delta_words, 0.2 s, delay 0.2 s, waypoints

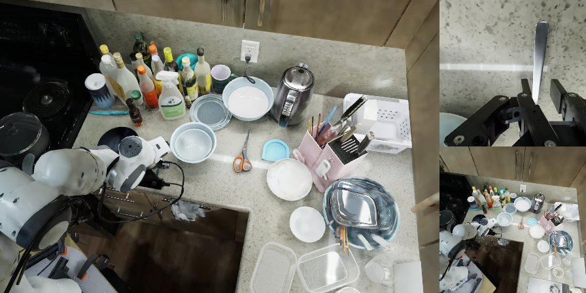R -261 1198 539, 5 97 24, -98 0 19, 29. Camera 1223, -1 89 46, 100 1 0

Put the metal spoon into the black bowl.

R right 4 down 10 away 7 tipaway 0 open 1
